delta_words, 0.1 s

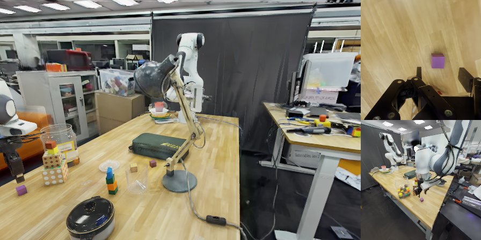R -583 405 557, 1 100 0, -79 1 61, 62. Camera 480, 1 30 95, 100 -2 0

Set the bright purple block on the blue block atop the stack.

R left 4 down 35 away 1 tipaway 0 close 1
